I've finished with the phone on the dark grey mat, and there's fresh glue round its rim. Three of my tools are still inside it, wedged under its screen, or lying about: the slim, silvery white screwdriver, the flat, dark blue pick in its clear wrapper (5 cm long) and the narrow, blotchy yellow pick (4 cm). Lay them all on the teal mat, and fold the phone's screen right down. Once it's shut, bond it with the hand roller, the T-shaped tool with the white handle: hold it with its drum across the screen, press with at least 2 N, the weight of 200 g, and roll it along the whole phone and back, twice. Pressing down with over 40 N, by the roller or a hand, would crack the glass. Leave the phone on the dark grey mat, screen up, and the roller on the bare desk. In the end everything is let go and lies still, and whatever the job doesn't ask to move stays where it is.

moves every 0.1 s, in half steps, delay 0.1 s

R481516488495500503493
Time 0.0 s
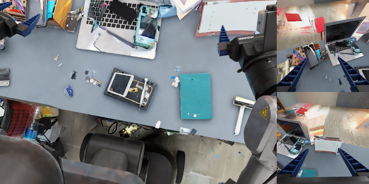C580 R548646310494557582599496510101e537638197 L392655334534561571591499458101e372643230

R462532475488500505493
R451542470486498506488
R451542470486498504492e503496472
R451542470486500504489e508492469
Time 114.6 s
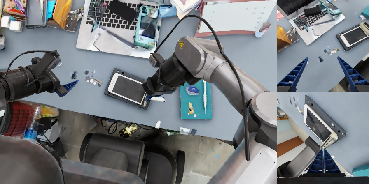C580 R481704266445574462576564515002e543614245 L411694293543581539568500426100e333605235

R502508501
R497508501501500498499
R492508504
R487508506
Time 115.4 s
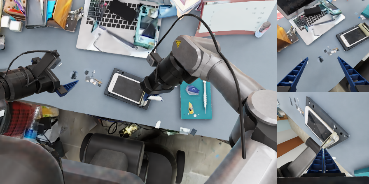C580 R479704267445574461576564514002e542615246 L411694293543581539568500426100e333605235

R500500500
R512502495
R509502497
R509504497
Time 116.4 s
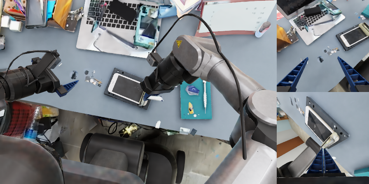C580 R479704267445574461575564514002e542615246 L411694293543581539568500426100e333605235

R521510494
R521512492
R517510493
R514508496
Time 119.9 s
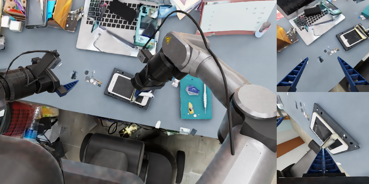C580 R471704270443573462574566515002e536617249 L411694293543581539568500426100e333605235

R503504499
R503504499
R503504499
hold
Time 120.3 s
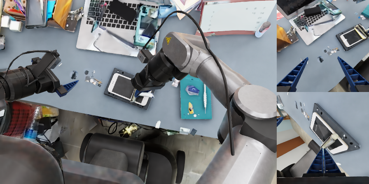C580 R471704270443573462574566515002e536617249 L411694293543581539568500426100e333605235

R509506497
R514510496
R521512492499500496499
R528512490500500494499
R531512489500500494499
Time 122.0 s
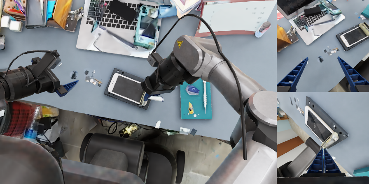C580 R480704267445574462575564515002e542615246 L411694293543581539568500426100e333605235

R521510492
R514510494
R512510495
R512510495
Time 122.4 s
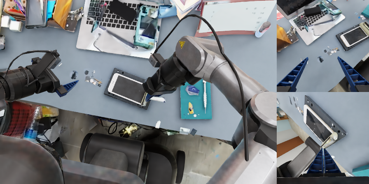C580 R481704266445574462575564514002e543615245 L411694293543581539568500426100e333605235

R512510495
R512510495
R512510495
R512510495
R512510495
R512508495
R512508495
R512510495
R512510495
R512510495
R507508498
R500508500
R497508501
R495508503503500499499
R491506503
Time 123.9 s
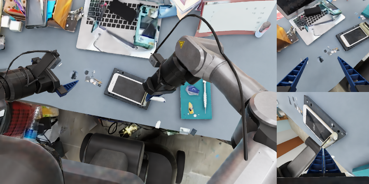C580 R481704266445574461576564514002e542615246 L411694293543581539568500426100e333605235

R488506505
R486506506
R483506507
R485508508502498501499
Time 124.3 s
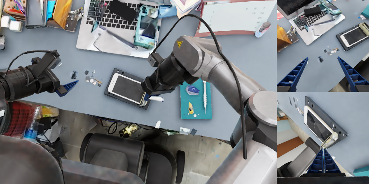C580 R479704267445574462576564514002e542615246 L411694293543581539568500426100e333605235

R486508506
R486508506504500501499
R486508506
R486508506
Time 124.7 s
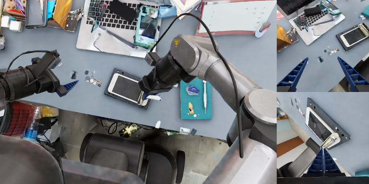C580 R478704268445574462575564515002e540615247 L411694293543581539568500426100e333605235

R486508506
R485508508
R483508507502500501499
R500500500500500500499
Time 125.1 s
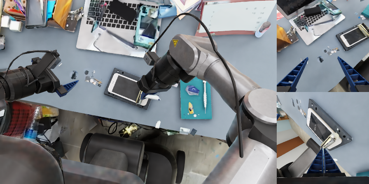C580 R476704268444574462575564515002e540615247 L411694293543581539568500426100e333605235

R500500500
R512504495
R509504497
R508504496
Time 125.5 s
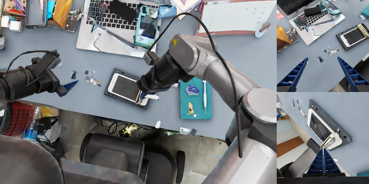C580 R476704268444573462575565515002e540616247 L411694293543581539568500426100e333605235

R505504497
R504504499
R504504499
R504504499
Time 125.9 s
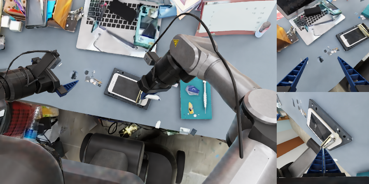C580 R477704268444573462575565515002e540615247 L411694293543581539568500426100e333605235

R504504499
R504504499
R509506497
R514508496501500496499
R517508493
R519510493
R511510497
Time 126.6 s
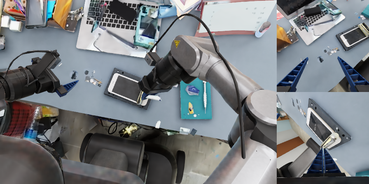C580 R477704268444574462575565515002e541615246 L411694293543581539568500426100e333605235

R502510501
R495508503
R490508505
R483508507502500501499
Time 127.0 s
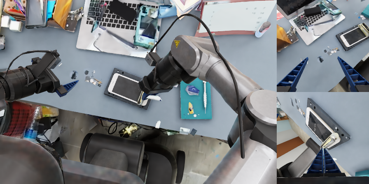C580 R478704268444574462575564514002e541615246 L411694293543581539568500426100e333605235

R478508510
R475508511
R500500500500500500499
R500500500
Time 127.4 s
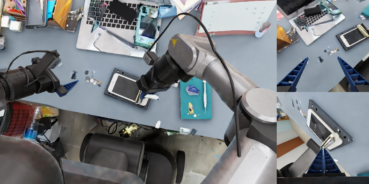C580 R476704269444574462575564514002e539616247 L411694293543581539568500426100e333605235

R514504496
R512504495
R509504497
R504504499
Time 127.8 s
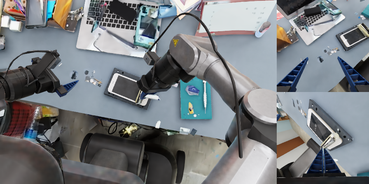C580 R476704268444573462575565514002e540616247 L411694293543581539568500426100e333605235

R504504499
R504504499
R505506497
R507508498
R507508498
R509508497501500496499
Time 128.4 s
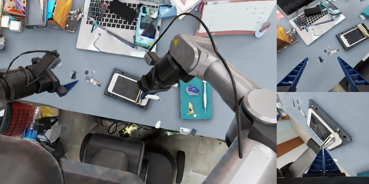C580 R476704268443573462574565514002e540616247 L411694293543581539568500426100e333605235

R504508499
R502508501
R500508500
R497508501
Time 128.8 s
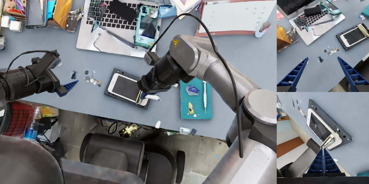C580 R476704268444574462575565514002e540616247 L411694293543581539568500426100e333605235

R495508503
R495508503
R492508504502498501499
R492508504
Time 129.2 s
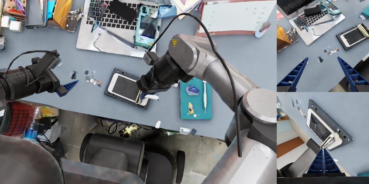C580 R476704268444574462575564514002e540616247 L411694293543581539568500426100e333605235

R493506502
R495506503
R495506503
R495506503
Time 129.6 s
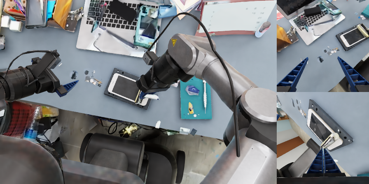C580 R476704268444573462575565515002e539616247 L411694293543581539568500426100e333605235

R495506503
R495506503
R495506503
R495506503
R495506503
R495506503
R497506503
R497506503
R497506501
R497506501
R508508496
R519508492501500496499
R524508491
R526510490
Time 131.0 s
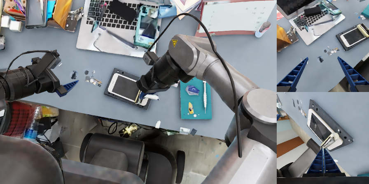C580 R476704268444574462575565515002e540616247 L411694293543581539568500426100e333605235

R524510491
R524510491497500495499
R526510491
R526510490
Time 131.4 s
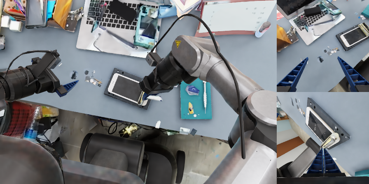C580 R478704267444574462575564515002e541615246 L411694293543581539568500426100e333605235

R526510490
R524510491500500494499
R519510493
R514510494
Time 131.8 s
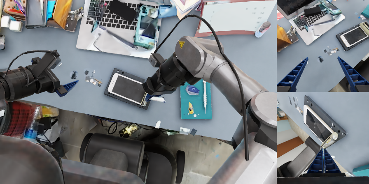C580 R481704266445574462576564514002e543615245 L411694293543581539568500426100e333605235

R509508497
R507508498501498498499
R504508499
R502508501
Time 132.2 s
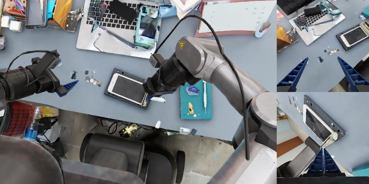C580 R481704266445574462576564514002e543615245 L411694293543581539568500426100e333605235

R500506500
R497506501
R497506503
R495506503
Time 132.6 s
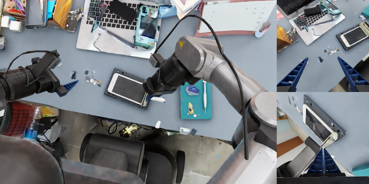C580 R481704266445574461576563514002e543615245 L411694293543581539568500426100e333605235

R492506504
R490506505502500501499
R488506505
R488506505
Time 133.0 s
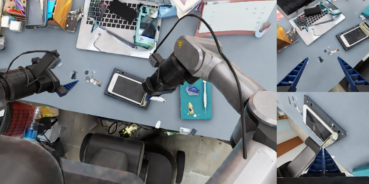C580 R481704266446574461576563514002e542615246 L411694293543581539568500426100e333605235

R487506506
R487506506
R488506505
R488506505
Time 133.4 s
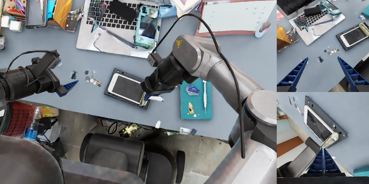C580 R480704267445574461576563514002e541615246 L411694293543581539568500426100e333605235

R487506506504500501499
R487506506
R487508506
R487508506
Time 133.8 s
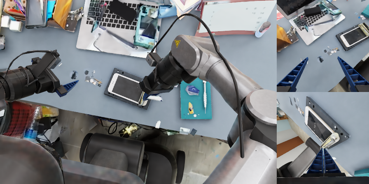C580 R478704267445574461576564514002e541615247 L411694293543581539568500426100e333605235

R487506506
R488506505
R488508505
R488508505
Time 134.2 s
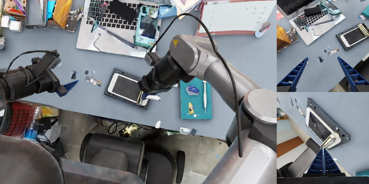C580 R477704268445574461575564515002e540616247 L411694293543581539568500426100e333605235

R490508505502500501499
R490508505
R490508505
R490508505
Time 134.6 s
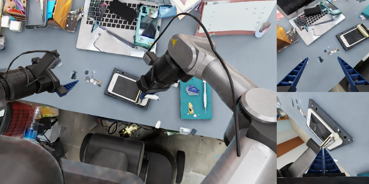C580 R476704268444574462575564515002e539616247 L411694293543581539568500426100e333605235

R490508505
R490508505502500501499
R490508505
R490508505
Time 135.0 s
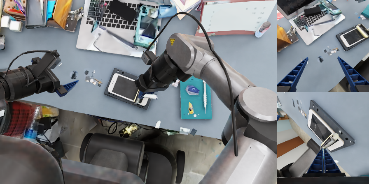C580 R474704269444573461575565515002e538616248 L411694293543581539568500426100e333605235

R490508505
R490508505
R491508503
R491508503502500501499
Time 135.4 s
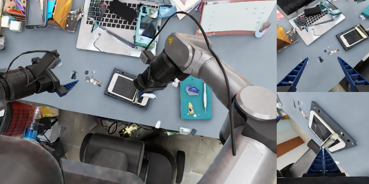C580 R473704269444573462574565515002e537617248 L411694293543581539568500426100e333605235

R490508505
R490508505
R491508503
R491508503
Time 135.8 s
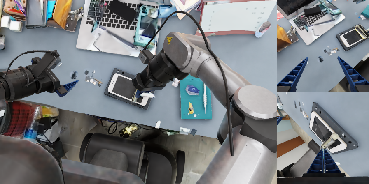C580 R472704270443573462574566515002e536617249 L411694293543581539568500426100e333605235

R490508505
R490508505504500501499
R491508503
R491510503
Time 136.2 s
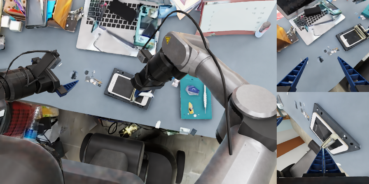C580 R471704270443573462574566515002e536617249 L411694293543581539568500426100e333605235

R490508505
R490508505
R490508505
R490508505
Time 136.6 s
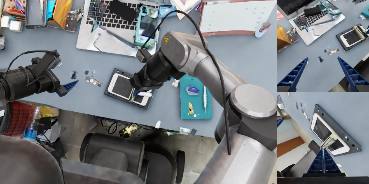C580 R470704271443572462573566515002e535617249 L411694293543581539568500426100e333605235

R490508505
R490510505
R490510505
R490508505
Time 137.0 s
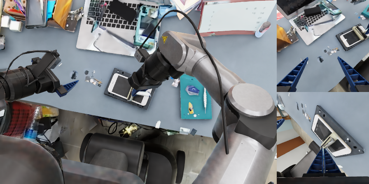C580 R468704271442572462573566515002e534618250 L411694293543581539568500426100e333605235

R492508504
R492508504502500501499
R492510504
R490508505
